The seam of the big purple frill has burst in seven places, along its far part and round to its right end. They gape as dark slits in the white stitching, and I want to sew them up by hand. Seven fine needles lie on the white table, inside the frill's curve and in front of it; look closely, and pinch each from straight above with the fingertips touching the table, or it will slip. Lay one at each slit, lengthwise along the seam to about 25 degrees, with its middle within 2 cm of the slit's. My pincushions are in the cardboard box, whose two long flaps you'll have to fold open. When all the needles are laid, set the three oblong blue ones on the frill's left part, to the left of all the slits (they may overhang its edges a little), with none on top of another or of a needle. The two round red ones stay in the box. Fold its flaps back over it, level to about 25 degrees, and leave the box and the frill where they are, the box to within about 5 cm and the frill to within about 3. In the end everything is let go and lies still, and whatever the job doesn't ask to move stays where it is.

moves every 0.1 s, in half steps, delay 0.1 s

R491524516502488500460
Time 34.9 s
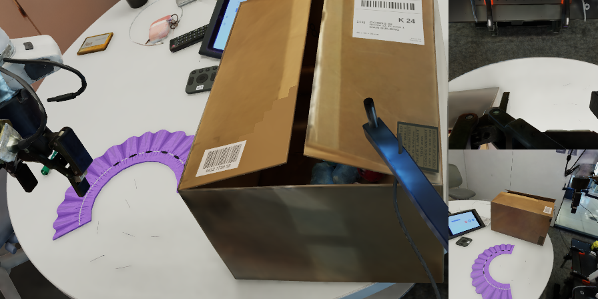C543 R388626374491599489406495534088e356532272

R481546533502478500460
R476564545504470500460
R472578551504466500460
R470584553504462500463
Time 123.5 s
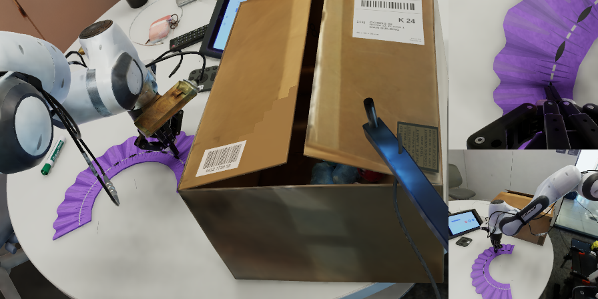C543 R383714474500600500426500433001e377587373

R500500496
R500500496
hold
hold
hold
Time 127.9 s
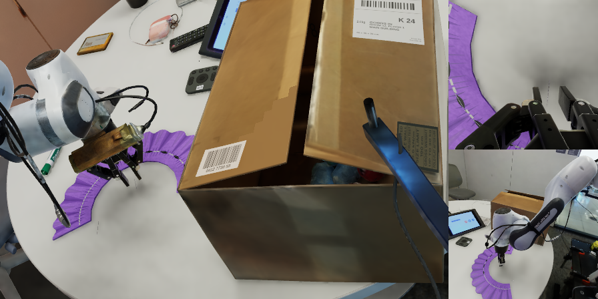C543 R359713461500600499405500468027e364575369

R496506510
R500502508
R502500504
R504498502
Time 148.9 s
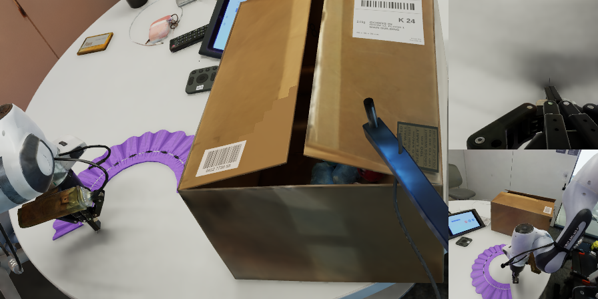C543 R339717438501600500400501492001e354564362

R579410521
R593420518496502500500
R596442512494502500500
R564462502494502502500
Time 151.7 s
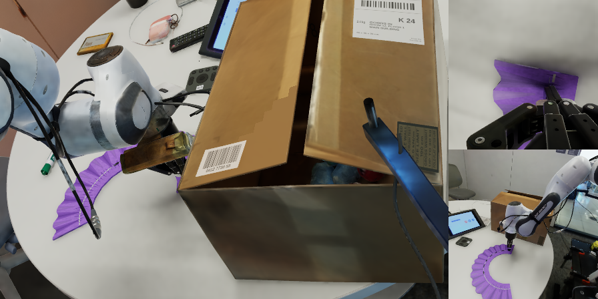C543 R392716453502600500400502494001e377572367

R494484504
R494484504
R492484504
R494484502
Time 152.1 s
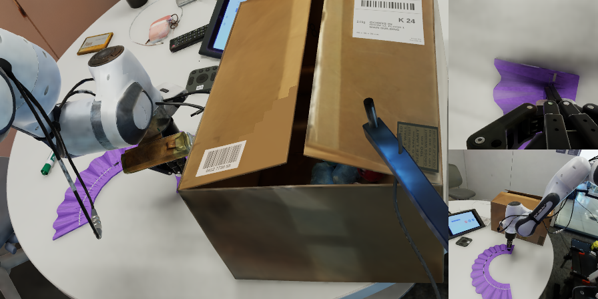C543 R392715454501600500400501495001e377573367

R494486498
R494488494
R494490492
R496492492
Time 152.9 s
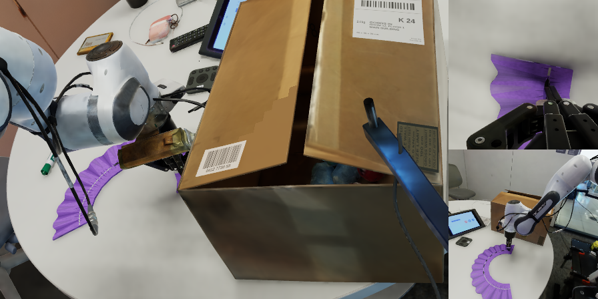C543 R391713454500600500400500495001e377572366

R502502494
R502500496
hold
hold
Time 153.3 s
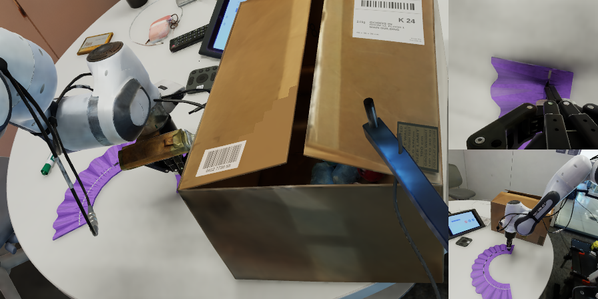C543 R391714453500600499400500495001e377572366

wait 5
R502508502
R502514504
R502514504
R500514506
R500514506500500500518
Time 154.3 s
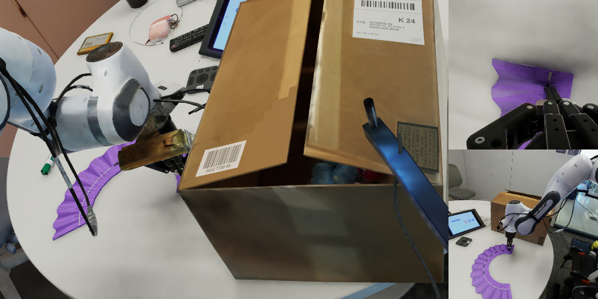C543 R392714453500600499400500495001e376571366

R500512508502500500518
R502506508502500500516
R502502508502500500506
R502484508502500500507
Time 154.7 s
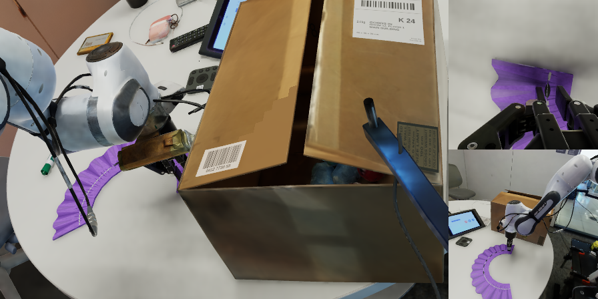C543 R391714453500600499400500495020e376571366

R502466508502500500507
R504418504500500496530
R506376498500502494525
R513344486496504488521
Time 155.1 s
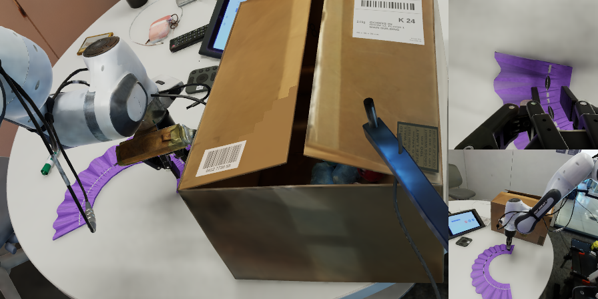C543 R392707455501600501400501495040e375567364

R517328475495508482512
R521326465495510476500
R521330461495510472500
R524336459495512472500
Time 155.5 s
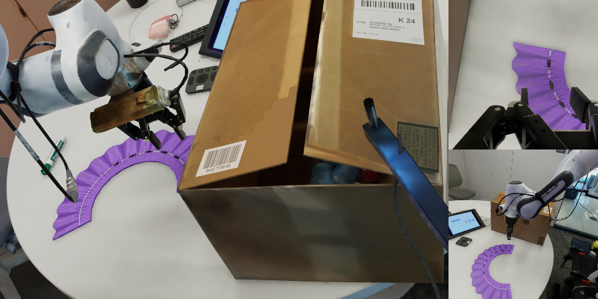C543 R395682454510599500401510497051e371555355

R525340461495512472500
R533342463495512472500
R541344464497512470500
R553348462497512468500
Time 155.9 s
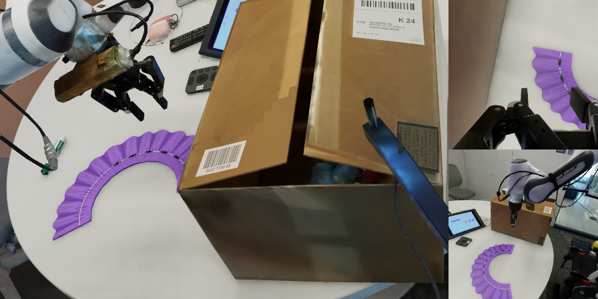C543 R398661451521598498402521500051e367545345

R564352460497514466500
R582362457497514466500
R596372458497514464500
R602398462499512466500
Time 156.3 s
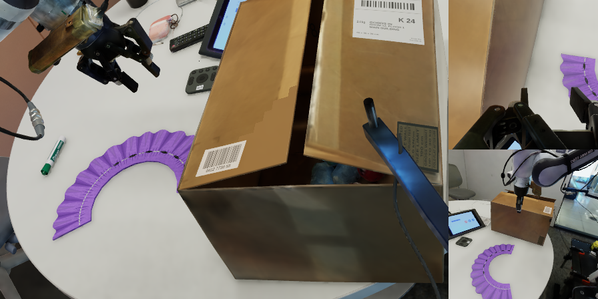C543 R407639444535594495406535504051e367539336

R599422466499512470500
R593440470499512472500
R569460477499510478500
R571470477499508478500
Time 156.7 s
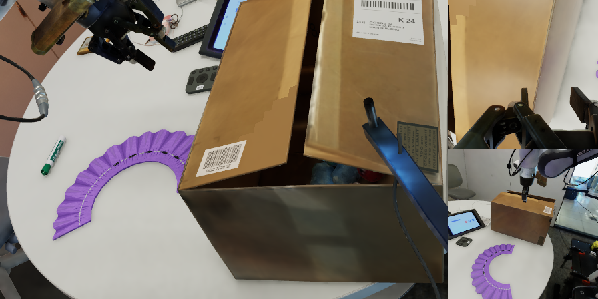C543 R422627438546588492412547508051e368536330

R577474475501508478500
R589474469501508476500
R575478475501508480500
R577480475503506480500
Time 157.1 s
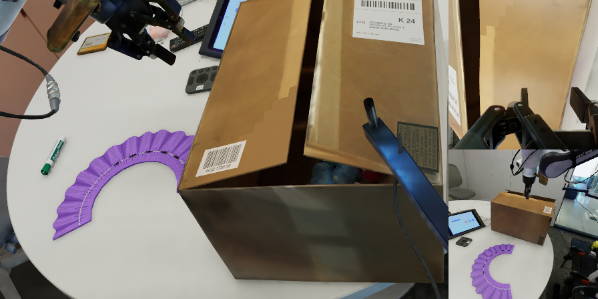C543 R433625434553584489416554510051e369536330

R581480477503506480500
R591482475503506478500
R575484483505504482500
R579486485505502482500
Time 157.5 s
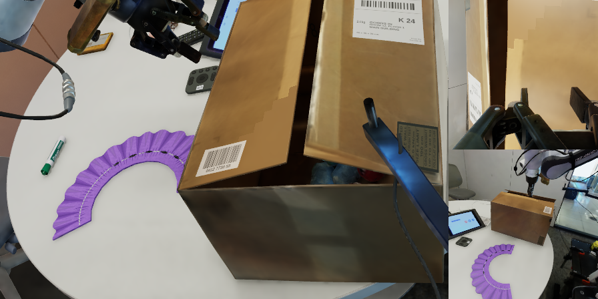C543 R444624428558580485421560511051e370536329

R583488485507502480500
R591488483507502478500
R574490489507502482500
R576498491505502482500
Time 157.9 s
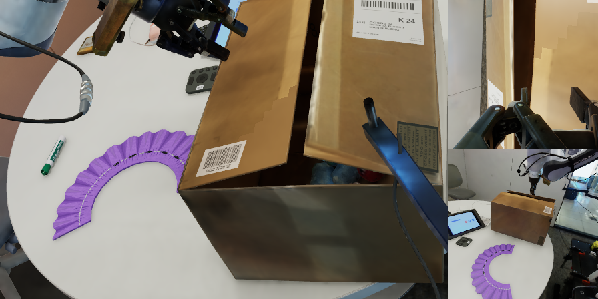C543 R456623423563576484425565513051e372536328

R576506495505502484500
R578510497505500484500
R570512503507500486500
R560516508506500488500
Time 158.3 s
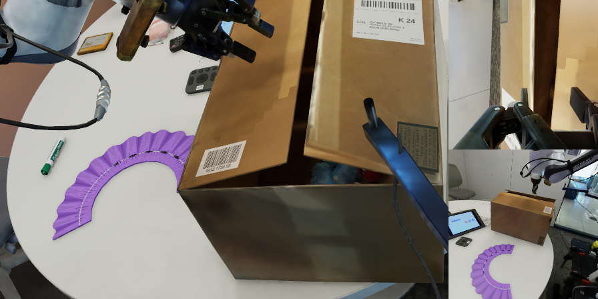C543 R465624419566573482428568514051e374536329

R550518514504498490500
R543516516504498490500
R539514518504498490500
R535512517504498492500
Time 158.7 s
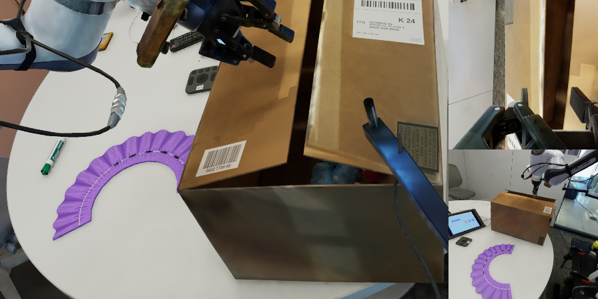C543 R470627418567572482429569514051e375537330

R533510517504498492500
R533508519506498492500
R533506519506496492500
R533506519504496492500
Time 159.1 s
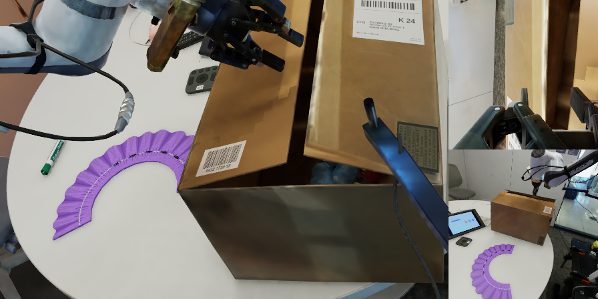C543 R472629418567572482429569515051e376537331

R527502519504496492500
R523500519504498492500
R519498521504496492500
R517496521504496492500
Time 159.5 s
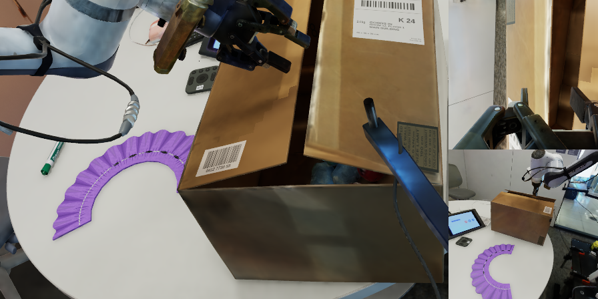C543 R474630417567572483429569515051e376538332

R517496521504496492500
R517498521504498492500
R513498517504498494500
R509500514
R506498512
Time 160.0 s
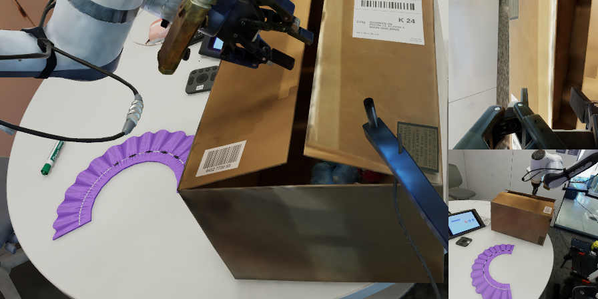C543 R475630419569571485431571515051e377538332

R504496508
R502496506
hold
hold
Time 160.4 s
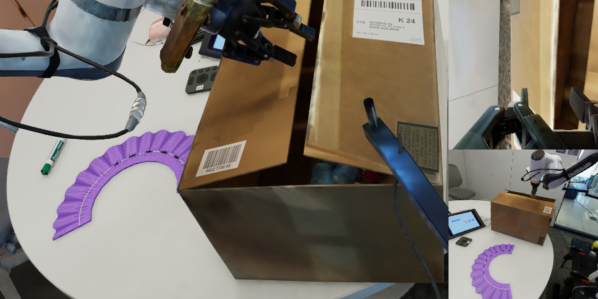C543 R476630420569570485431571515051e377539333

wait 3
R512516490
R529532485498502500500
R543548482
R551556482
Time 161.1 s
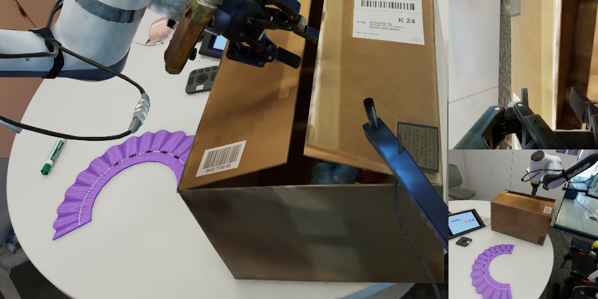C543 R478632419569570484431571515051e378539334

R555544484500502500500
R557528484
R558484490500500502500
R558448492
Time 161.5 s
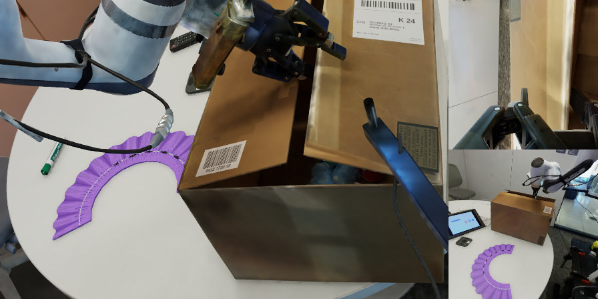C543 R486638415569570483431571516051e381542337

R572416493504498512500
R587398487505498522500
R593404481505496526500
R593418477503496526500
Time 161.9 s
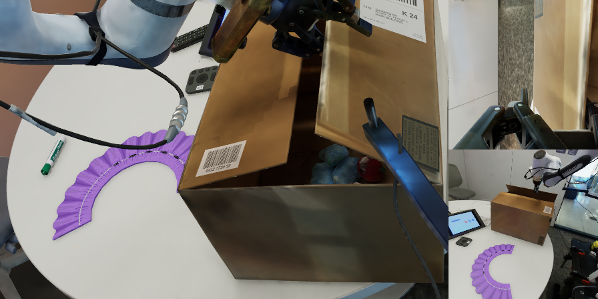C543 R497629415565574484428567518051e385542336

R583440479501496528500
R552466490499498522500
R556482494499496522500
R564492496499496524500
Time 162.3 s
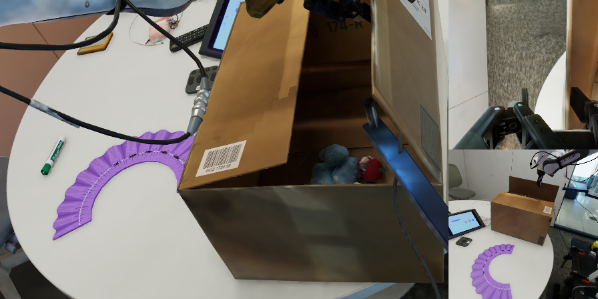C543 R510618410557581487421558521051e391544335

R578492495501496528500
R566494497499496522500
R572502497499496518500
R574510499499496516500
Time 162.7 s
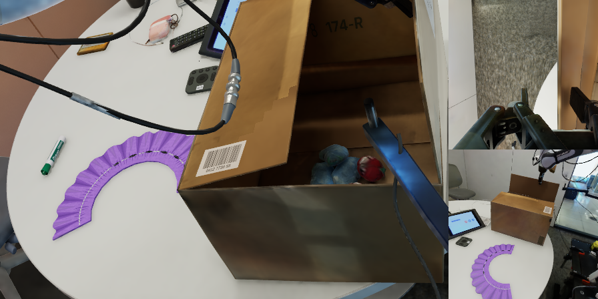C543 R521617407548587489416549522051e399549337

R560512502499496514500
R516474513499496518500
R469436523501494520500
R425430531503494528518
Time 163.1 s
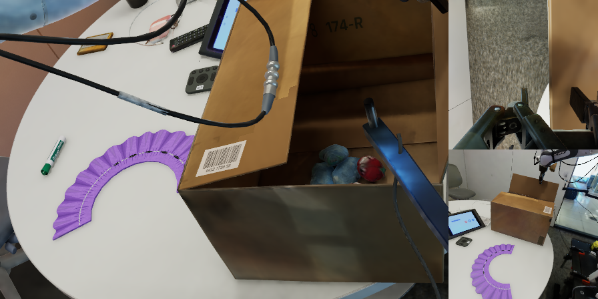C543 R528616406543590488413544523051e405554339

R399442534507492534518
R407468525507492532514
R405498516507494534500
R404518510507494538500
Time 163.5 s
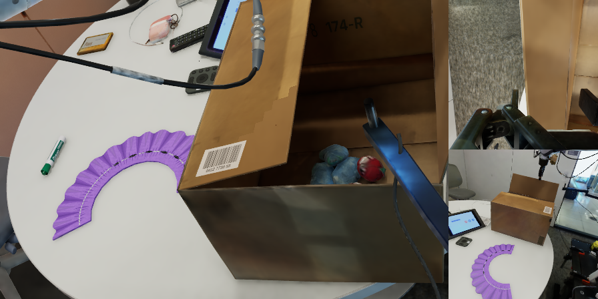C543 R518609410532594491409533524069e404554339

R404526508507494538500
R398528510509492538500
R392526510510492540500
R392524508511492538500
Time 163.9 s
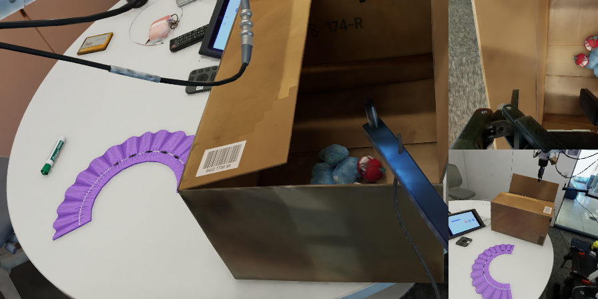C543 R507613412517598495405518525069e404553338

R388524504510494540500
R382526504510494540500
R386524502509494538500
R386530502510492540500
